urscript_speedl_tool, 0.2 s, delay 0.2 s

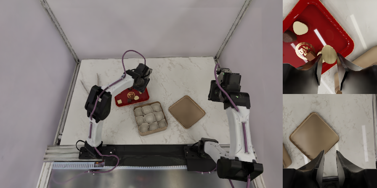R 352 723 411, 9 74 66, 99 0 -13, 23. L -30 889 556, 20 90 39, 88 1 -47, 28. Camera 974, -3 86 51, 100 3 0

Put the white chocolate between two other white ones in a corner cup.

speedl(in_tool([-0.002, 0.000, 0.000, 0.00, 0.00, 0.00]), a=5) # right
rq_move(188) # right
speedl(in_tool([0.041, 0.162, -0.025, -0.19, -0.06, 0.97]), a=5) # left
rq_move(193) # left
